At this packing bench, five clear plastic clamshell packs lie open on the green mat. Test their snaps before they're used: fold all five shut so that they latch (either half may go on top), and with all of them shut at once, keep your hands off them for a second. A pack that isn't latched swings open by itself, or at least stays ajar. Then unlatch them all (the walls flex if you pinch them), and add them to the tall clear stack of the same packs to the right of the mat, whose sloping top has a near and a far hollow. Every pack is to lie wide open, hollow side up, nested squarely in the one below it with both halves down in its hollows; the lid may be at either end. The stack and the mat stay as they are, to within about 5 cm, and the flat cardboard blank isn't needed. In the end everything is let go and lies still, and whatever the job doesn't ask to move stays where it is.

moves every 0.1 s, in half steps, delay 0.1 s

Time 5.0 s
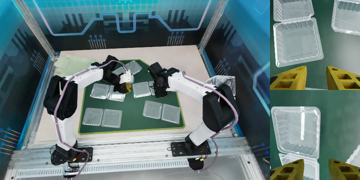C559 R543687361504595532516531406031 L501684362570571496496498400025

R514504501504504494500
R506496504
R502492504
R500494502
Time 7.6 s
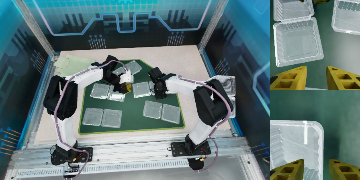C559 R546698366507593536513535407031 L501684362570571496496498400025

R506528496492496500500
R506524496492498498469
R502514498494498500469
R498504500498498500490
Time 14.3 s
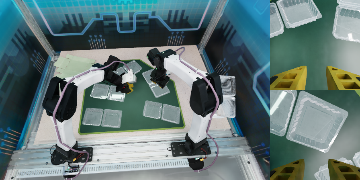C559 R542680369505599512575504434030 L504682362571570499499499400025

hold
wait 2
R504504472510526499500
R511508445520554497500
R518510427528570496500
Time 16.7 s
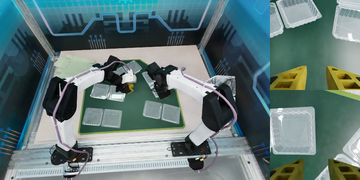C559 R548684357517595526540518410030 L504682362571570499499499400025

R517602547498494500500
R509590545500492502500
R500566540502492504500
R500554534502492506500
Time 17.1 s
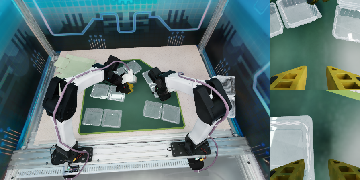C559 R551698362519595524540515410030 L504682362571570499499499400025

R499538522500494504500
R499528512498494504500
R498520508496494504500
R500518504496496502500
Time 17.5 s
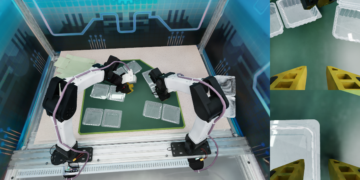C559 R552702364518595527541518410030 L504682362571570499499499400025

R500518500494496502500
R502520498492496502500
R502516498494496502500
R500512498
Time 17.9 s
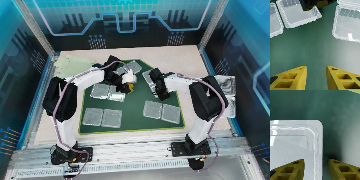C559 R552703365517595526542517411030 L504682362571570499499499400025

R498504500498498502470
R496502500498500502470
R498500500498500500489
R500506494496500500495
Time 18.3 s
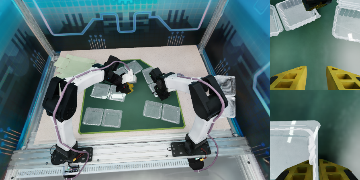C559 R551704366515595527542519411005 L504682362571570499499499400025

R500502494496500500495
R500502494496500500495
R502502494
R500502494
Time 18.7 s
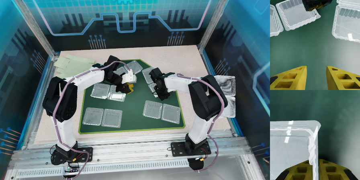C559 R551704366515595527542518411005 L504682362571570499499499400025

R502494494
R504486494496496500495
R510480497496486500495
R516474499498478498495
R532476508498446500495
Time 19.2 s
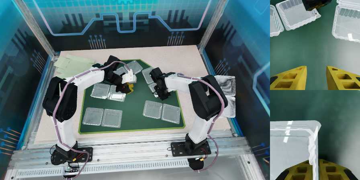C559 R552704366515595526545517412005 L504682362571570499499499400025

R547476519500418500495
R546478531504398502495
R534478542508388502495
R513480553512382503495
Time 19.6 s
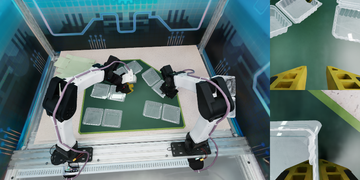C559 R560703368506597524571513431005 L504682362571570499499499400025

R502480560512380503495
R486480567514382505495 L502508500
R476482573514386505495 L504516500
R468482564512390505495 L510544503
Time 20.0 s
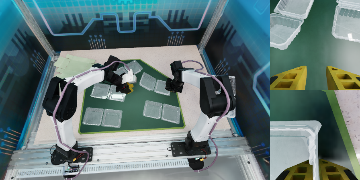C559 R564703375490597523596515475005 L504682362571570498499499400025

R467484556510394503495 L516570507
R472486540508414500495 L519582515
R478488527506434500495 L521586521
R487492509504458500495 L523572525506498498500
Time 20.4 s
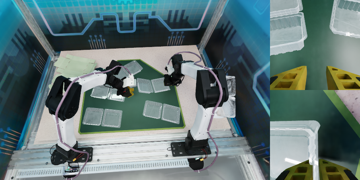C559 R560703385478596519596518521005 L505691360570571496498496400025

R494498506502474500495 L522558527508498496500
R496508502502486500495 L521546525508498496500
R498514504502492498495 L517540523506498496500
R500510506 L513530521504498496500
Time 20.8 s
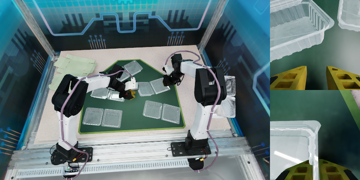C559 R558704385475596516592519534005 L507699361570571496498497400025

R500506508 L509522517
R500506508 L509516515
R500506506 L507514514
R500506506 L507514512
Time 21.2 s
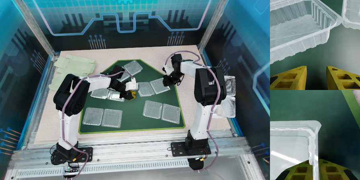C559 R558704385475596516592519534005 L508701362570571496498497400025

R500506506 L507516512
R500506506 L505512510
R500506504 L504508506
R502506502 L502500504
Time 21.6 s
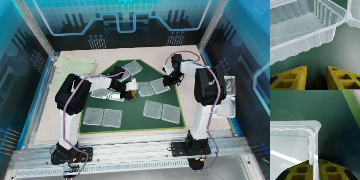C559 R558704385475596516592518535005 L509703363571571497498498400025

R502506502 L502498504
R502506502
R500506502
R502504502
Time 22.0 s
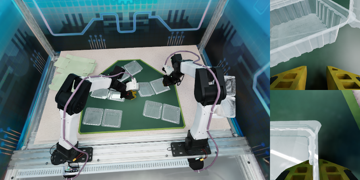C559 R558704385475595516592518536005 L509703363571570498498499400025

R502504500
R502504500
R502504500
R502504502
R502504500
R502504500 L512498507500496500500
R502504500 L523496513500492500500
R502504500 L537490522502486500500
R502504500 L548478531504480500500
R502504500 L548430539506472498500
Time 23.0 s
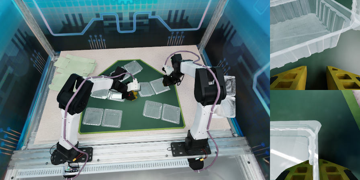C559 R558704385475595516592518536005 L511704363570571498502495400025

R500504500 L545388543508466496500
R500502496498502502496 L559366548512466495500
R500502494496502506495 L563354548514464495500
R500500494493502512496 L565364548512462495500
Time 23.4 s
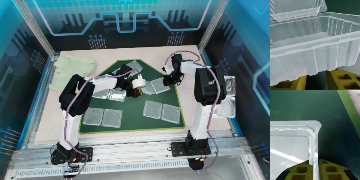C559 R558704386475595517592518536005 L519697367569572507516495401025

R498500494491500519496 L565384546508460496500
R496498494489500523496 L565412544504466498500
R496496496489500523496 L565434544502472500500
R496496496493498518496 L550472535500480504500
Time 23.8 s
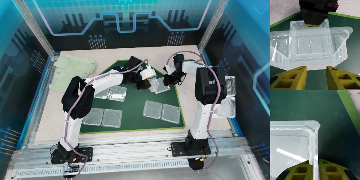C559 R559704386467593515590526534005 L532681373570569521529499404025

R494496496495498512496 L531506524496484508500
R496496496496498506496 L509516513493488510500
R496496496 L501504510498492506500
R496496496 L497490510502494504500
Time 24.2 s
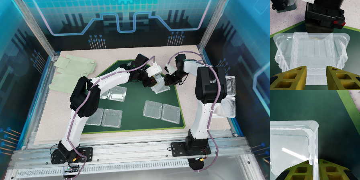C559 R559704386463592513589531533005 L538681376567570523534498406025

R496496496 L499482510504496502500
R496496496 L499482510504496500500
R496496496 L501482510504496500500
R496496496 L500486508
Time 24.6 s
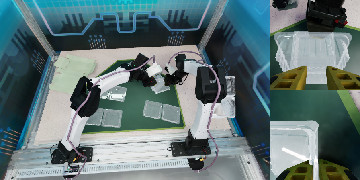C559 R559704386463592513589531533005 L538681377567571523535498406025

R496496496 L500490506
R498496496 L500494502
R498496496
R496496496
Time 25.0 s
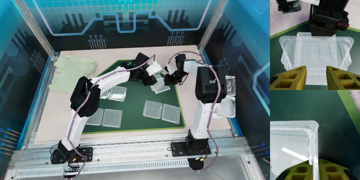C559 R559704386463592513589531533005 L538680378566571525536499407025

R496496496
R496496496
R498496496
R498496496
R496496496
R496496496
R496496496498498502528
R498496496498498502527
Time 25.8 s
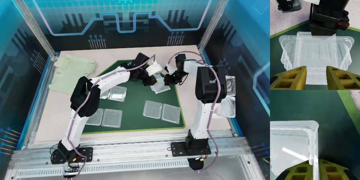C559 R558704386463592513589531533009 L538680377566571525537499407025

R498494496498498502519
R510502499
R510502499
R512502501
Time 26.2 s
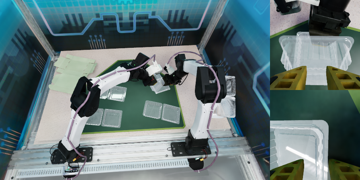C559 R556704385459590511587535534031 L538680377566571525536499407025

R512494501
R512486501
R512456503
R512426503
R510426503
R506430506
R502442504506500500500
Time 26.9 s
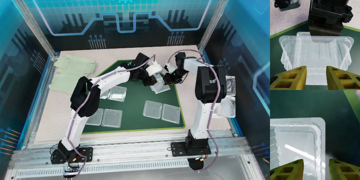C559 R558701385462592509589533532032 L538680377566571525536499407025

R502444506508500500500
R501444512512498503500
R499442516512498503500
R499442516512498503500
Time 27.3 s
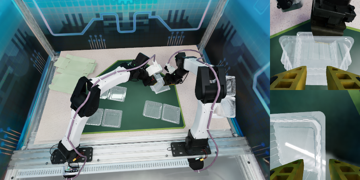C559 R558701383463593507589533532032 L538680377566571525536499407025

R499442516514500503500
R499450514512500503500
R500458508510500503500
R500470508508500502500
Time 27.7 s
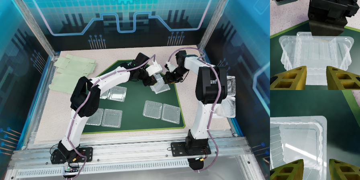C559 R558697385463592509589532533032 L538680377566571525536499407025

R500484504
R498496502
hold
hold
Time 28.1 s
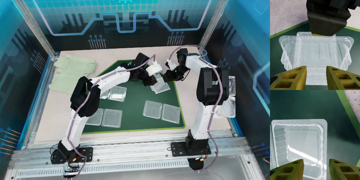C559 R558694385463592512589532534032 L538680377566571525536499407025

hold
R521504509497500512468
R545508519493500520468
R549520521493500520488
R537546512489498517500
